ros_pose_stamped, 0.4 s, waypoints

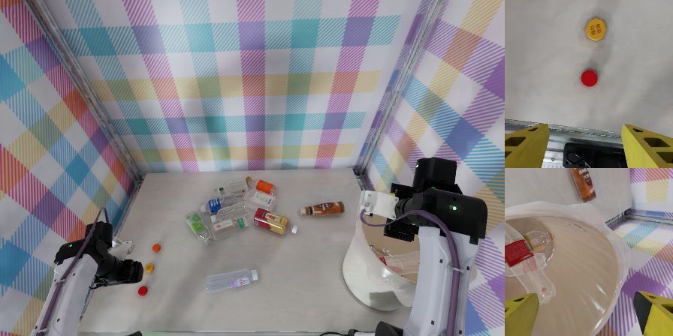R 275 -404 364, 53 -18 -83, 79 -26 56, 76. L 192 371 141, 8 3 -100, 12 -99 -2, 59. Camera -63 -51 888, 70 2 -71, 0 -100 -3
right_pose: {position: {x: 0.2747, y: -0.4042, z: 0.3640}, orientation: {x: 0.776, y: 0.560, z: 0.166, w: 0.239}}
right_gripper: {position: 0.0760}
left_pose: {position: {x: 0.1922, y: 0.3707, z: 0.1409}, orientation: {x: -0.997, y: -0.060, z: -0.043, w: 0.014}}
left_gripper: {position: 0.0590}

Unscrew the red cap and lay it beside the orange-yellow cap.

finished: true
